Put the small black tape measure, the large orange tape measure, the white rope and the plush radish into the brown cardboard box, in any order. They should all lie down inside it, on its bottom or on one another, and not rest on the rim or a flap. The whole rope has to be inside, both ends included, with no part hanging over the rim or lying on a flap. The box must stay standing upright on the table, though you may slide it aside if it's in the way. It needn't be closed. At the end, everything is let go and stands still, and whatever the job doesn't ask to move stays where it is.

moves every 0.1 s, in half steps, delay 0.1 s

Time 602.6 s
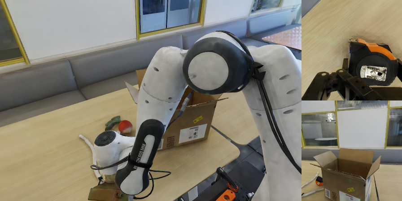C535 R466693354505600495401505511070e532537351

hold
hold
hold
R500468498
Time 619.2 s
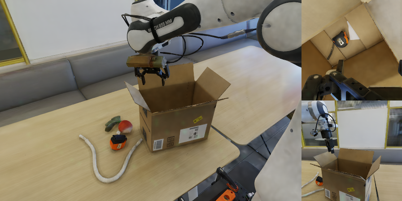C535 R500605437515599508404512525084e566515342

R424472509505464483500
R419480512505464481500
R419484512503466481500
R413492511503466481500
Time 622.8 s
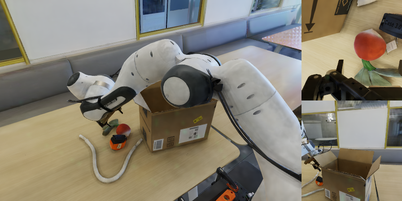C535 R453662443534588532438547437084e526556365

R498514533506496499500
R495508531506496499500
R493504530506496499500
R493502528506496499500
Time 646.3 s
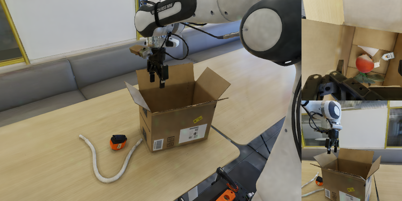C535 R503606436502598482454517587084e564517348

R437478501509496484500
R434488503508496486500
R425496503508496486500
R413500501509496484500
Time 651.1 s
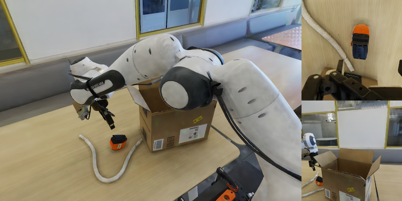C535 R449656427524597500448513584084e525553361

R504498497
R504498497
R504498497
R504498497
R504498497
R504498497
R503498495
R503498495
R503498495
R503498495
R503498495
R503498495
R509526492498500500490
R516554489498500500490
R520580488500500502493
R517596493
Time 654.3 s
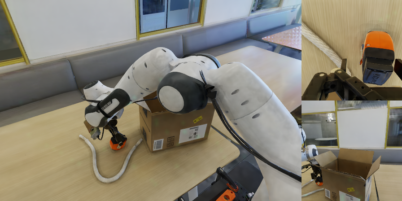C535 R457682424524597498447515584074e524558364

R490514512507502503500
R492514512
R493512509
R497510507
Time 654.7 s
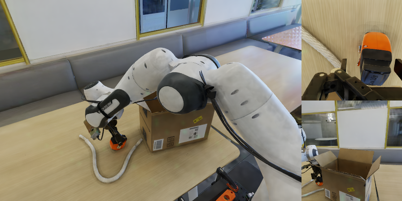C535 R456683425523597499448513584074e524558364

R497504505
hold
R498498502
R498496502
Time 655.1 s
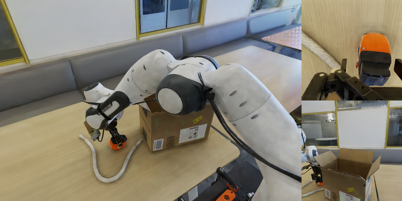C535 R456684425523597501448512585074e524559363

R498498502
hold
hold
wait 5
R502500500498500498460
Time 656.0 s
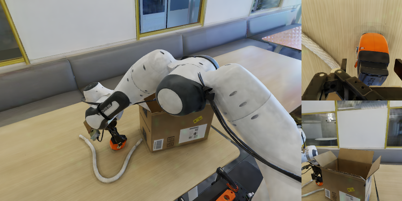C535 R455684426522597501448511585074e524559363

R502500500498500498460
R502500500498500498460
R502500500498500498460
R502500500498500498460
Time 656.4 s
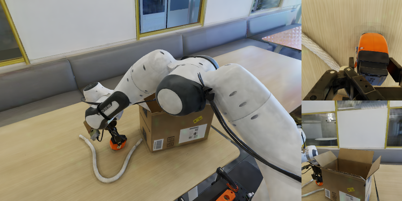C535 R455684426523597501448511585051e524559363

R500500500498498500460
R500500500498498500460
R502500500498498500460
R502500500
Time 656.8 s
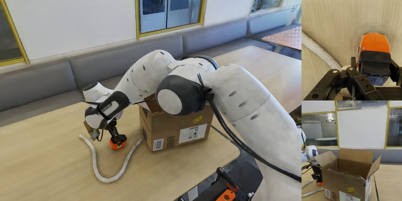C535 R455684426523597501448512585048e524559363

R502500500
R502500498
R500500498
R493470497
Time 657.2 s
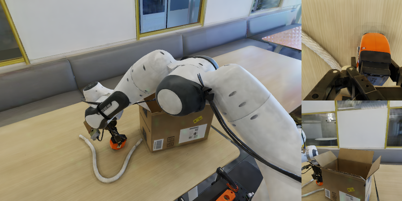C535 R455684426523597501447512584048e524559363

R485440496
R473394497499502504490
R465356496499502506490
R462328492498502511490
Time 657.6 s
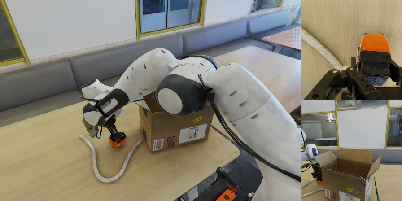C535 R454679427524597500448512584048e524558363

R463318486495504515490
R469318483493508517490
R477324484491510520490
R489328486490512522490
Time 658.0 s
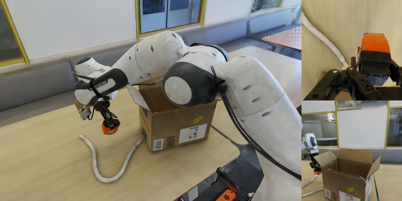C535 R449658427519598500448510585048e527550361

R498330488490512522490
R510330490490514522490
R519330491490514522490
R533334492490514522490
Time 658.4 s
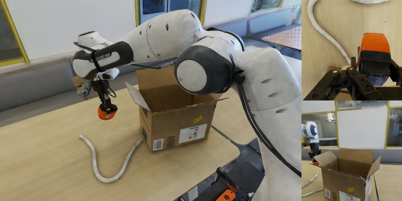C535 R448631428508600495453509588048e535540359

R544338494490514522490
R564348497490516522490
R579360501490516522490
R589390499491514520490
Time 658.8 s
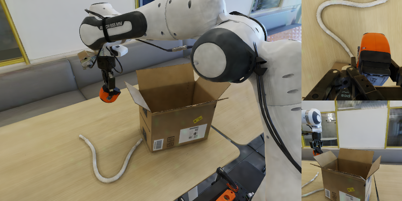C535 R454609431498600490458508591048e543531357

R593416498493512517490
R593438496493512515490
R569460488494510513490
R569472490494510513490
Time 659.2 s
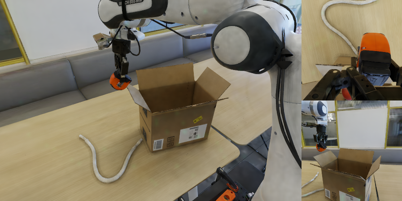C535 R467596435490599488463508592048e553524354

R576480491494510513490
R585482498495510515490
R569482498498510514490
R571486502498510514490
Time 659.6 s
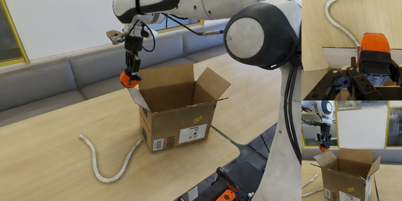C535 R478595437487598484465510593048e558521352

R571492502498510514490
R580498504499512516490
R562498504500510514490
R566502505500510514490
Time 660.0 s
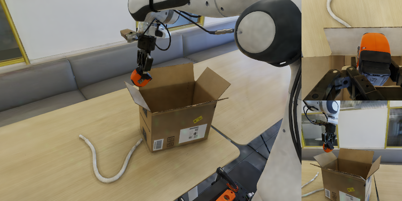C535 R489596440483597482467512594048e563518350

R563506503502508512490
R562508504502508512490
R557506502502508512490
R538500497504508510490
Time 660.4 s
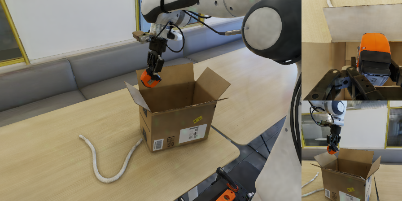C535 R500598442481596481468512594048e567517349

R528500495504508510490
R519500495504506510490
R517500495504506510490
R518500497504506510490
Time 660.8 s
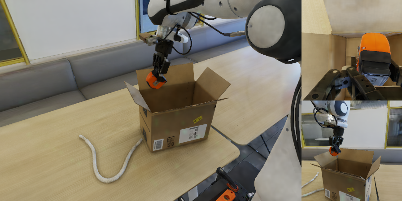C535 R505601443480596481469512594048e568516348

R516500497504506510490
R513498496504506510490
R513496496505506507490
R513496496505506507490
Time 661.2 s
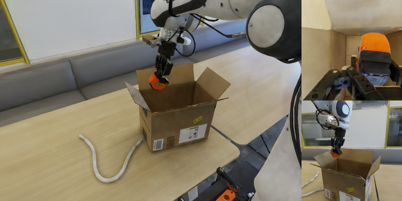C535 R508603444480596480469513594048e569516349

R510494496505506507490
R505490495505506507490
R503488493505506507490
R501486494505506507490
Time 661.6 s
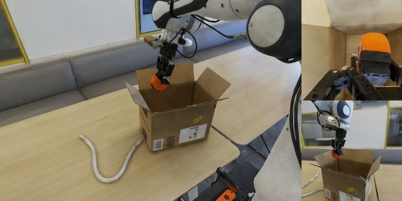C535 R509604444480596481469513594048e569516348

R499486494505506507490
R499486494505506507490
R501486492503506508490
R501490492501504506490
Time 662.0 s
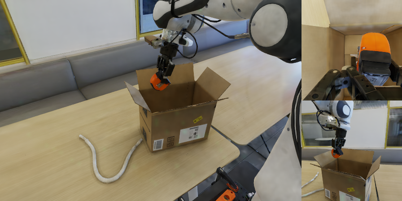C535 R509603444478596482470511595048e570516347

R499494494
R497500496
R496504501
R494504503
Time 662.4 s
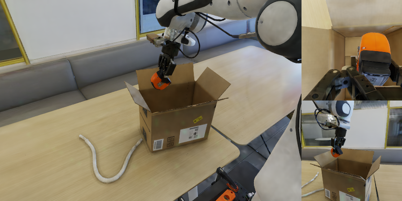C535 R510602443475595483471509595048e571514345

R497504505
R499502504
R499502506
R499502506
R499502504
R497502505
R497502505
R497500505
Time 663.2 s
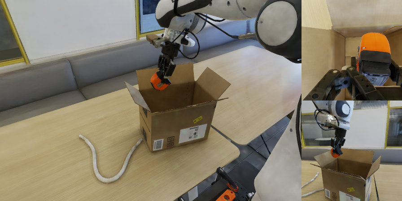C535 R509602443476595483471510595048e571515345

R497498505
R497496505
R498496502
hold
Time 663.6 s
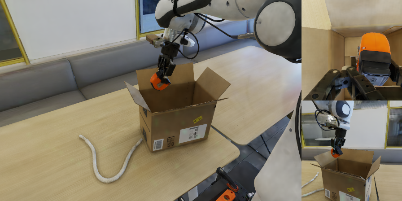C535 R509602443476595483471509595048e571515346

hold
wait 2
R502530498
R500560498
R500562498
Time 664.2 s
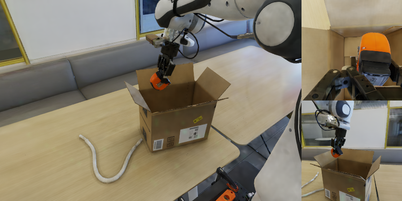C535 R509603444476595483471510595048e571515346

R502580498
R502588498
R501596496
R503574493
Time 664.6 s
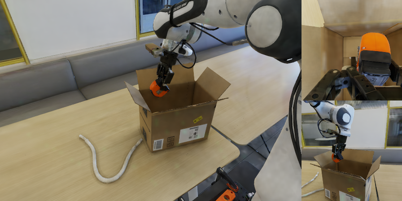C535 R509614444476595482471511595048e569517349

R503576493
R503578493
R503588491504500499490
R503572491
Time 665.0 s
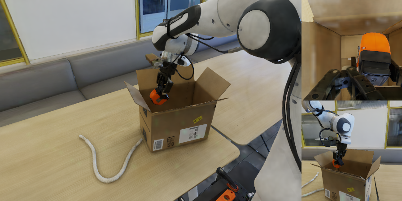C535 R509626445476595482471511595048e566519353

R502578489
R500580490
R501590492
R503572491
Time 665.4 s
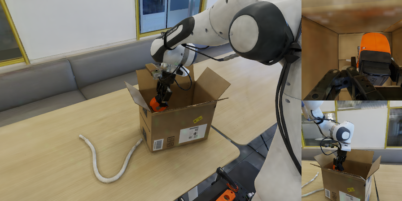C535 R509638445477596483471510595048e564521356

R503576491
R503580491
R503588491
R502572489
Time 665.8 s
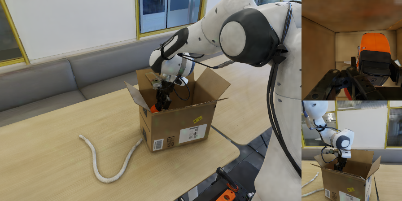C535 R509650445477596483471510595048e561525361

R504576489
R503578491
R503584491
R505570491
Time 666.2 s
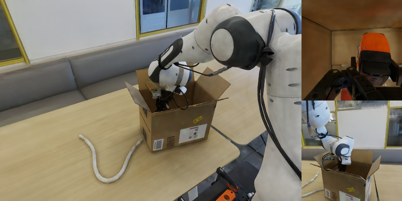C535 R508662445477596483471510595048e558529366

R505564491
R503554495
R502544498
R502538498
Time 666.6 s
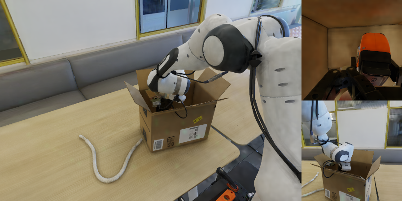C535 R509673444478596483471510595048e555534369

R500530500
R500526500
R500522500
R500520498
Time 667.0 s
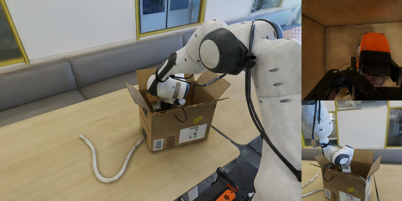C535 R509678444478596483471510595048e554536372

R500518498
R500518498
R500514498
R500510498
